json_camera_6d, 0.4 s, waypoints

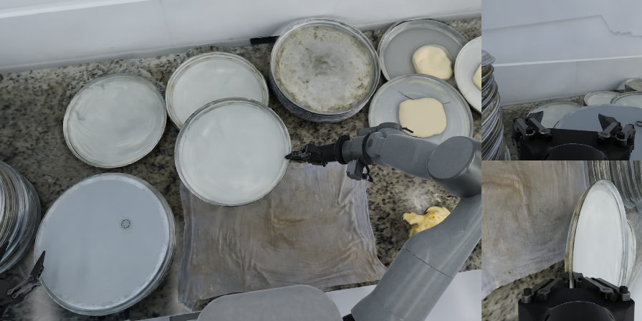R 140 -9 1212, -72 8 69, -66 -36 -65, 7. L -493 201 940, 23 -82 53, 97 23 -7, 89. Camera 1284, 0 -33 -95
{"right": {"position": [0.140, -0.009, 1.212], "rotation": [-0.199, 0.928, -0.316, -0.663, -0.365, -0.654], "gripper": 0.007}, "left": {"position": [-0.493, 0.201, 0.940], "rotation": [0.064, -0.530, -0.845, 0.972, 0.227, -0.068], "gripper": 0.089}}

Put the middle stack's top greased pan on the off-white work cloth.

{"right": {"position": [0.248, 0.111, 1.231], "rotation": [0.218, 0.924, -0.314, -0.650, -0.103, -0.753], "gripper": 0.000}, "left": {"position": [-0.493, 0.201, 0.941], "rotation": [0.064, -0.530, -0.845, 0.972, 0.227, -0.068], "gripper": 0.089}}
